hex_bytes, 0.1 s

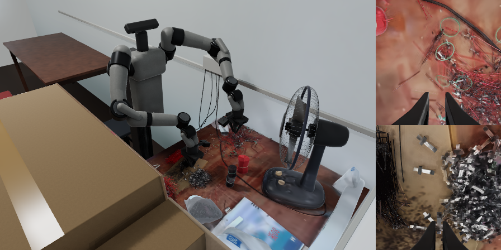R 21 885 938, 0 100 0, 68 0 -73, 5. L 242 763 1061, -1 100 0, -57 0 82, 13. Camera 942, 0 56 83, 100 0 0

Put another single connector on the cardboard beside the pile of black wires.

8957918037F57F87C9FFF800800800800800800DB5
